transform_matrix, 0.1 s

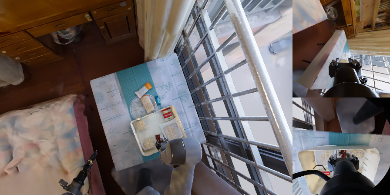R 209 -315 25, 17 -5 -98, 28 96 0, 47. L 416 48 156, 38 -82 -43, 18 -39 90, 46. Camera 413 -333 1361, 7 -6 -100, -62 -79 1
right matrix: -0.944 0.284 0.169 0.209 0.279 0.959 -0.052 -0.315 -0.177 -0.002 -0.984 0.025; gripper: 0.047
left matrix: 0.907 0.183 0.379 0.416 0.421 -0.387 -0.820 0.048 -0.004 0.904 -0.428 0.156; gripper: 0.046

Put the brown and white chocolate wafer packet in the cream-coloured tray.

right matrix: -0.945 0.280 0.171 0.211 0.276 0.960 -0.051 -0.314 -0.178 -0.001 -0.984 0.017; gripper: 0.043
left matrix: 0.908 0.181 0.379 0.416 0.420 -0.386 -0.821 0.048 -0.003 0.904 -0.427 0.157
